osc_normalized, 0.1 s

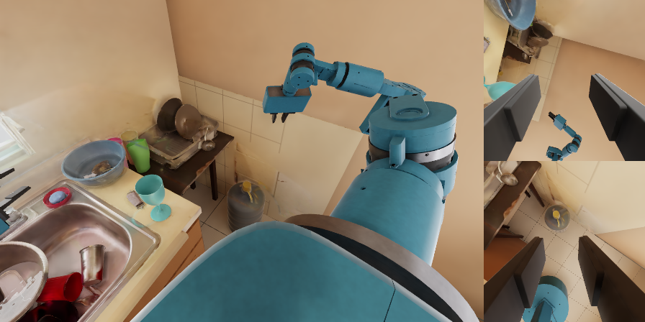R 394 -700 271, 27 -26 -93, -69 -73 0, 30. L 639 23 351, 47 -87 -17, 30 -2 95, 45. Base. Head -50 45. Camera 40 -46 765, 44 -55 -71, -76 -65 3

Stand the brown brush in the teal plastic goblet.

[0.000, 0.000, 0.000, 0.000, 0.000, 0.000, 0.18, 0.000, 0.000, 0.000, 0.000, 0.000, 0.000, -0.25, 0.010, 0.012, 0.016, 0.000, 0.000]
